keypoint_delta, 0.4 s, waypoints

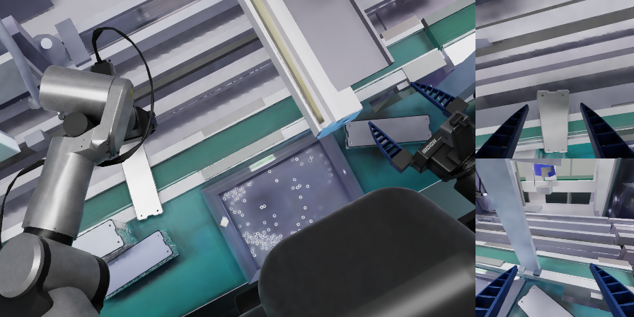R 279 1016 257, -66 27 70, 73 3 68, 102. L -208 1094 215, 1 100 -3, 95 0 31, 73. Camera 1145, 0 99 16, 100 0 0

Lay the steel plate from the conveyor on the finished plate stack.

L498518501494499499503499501
